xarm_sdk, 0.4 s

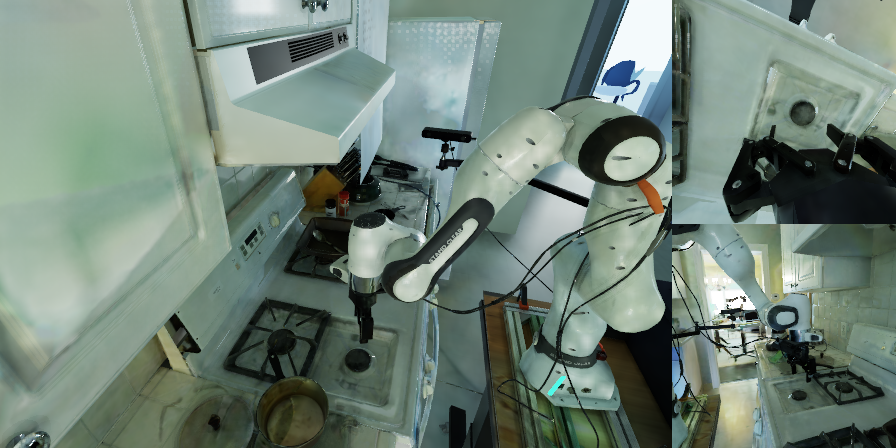R 495 77 77, 2 2 -100, -36 93 1, 89. Camera 392 683 803, 23 -81 -54, -96 -27 0
arm.set_servo_cartesian([494.8, 77.2, 76.9, 179.2, 1.4, -158.6])
arm.set_gripper_position(850)

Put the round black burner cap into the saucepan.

arm.set_servo_cartesian([496.4, 102.6, 19.2, 179.6, -0.2, -160.1])
